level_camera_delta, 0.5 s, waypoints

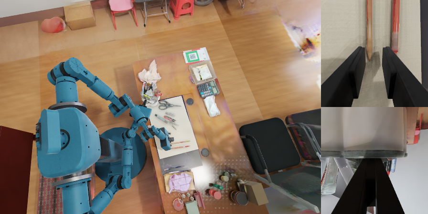R -113 1266 457, 25 37 89, -96 0 27, 0. L 71 1336 145, 35 92 -19, 14 -25 -96, 19. Camera 1362, 0 95 31, 100 0 0

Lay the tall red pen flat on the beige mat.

R500500500500500500500 L492436533490482510499
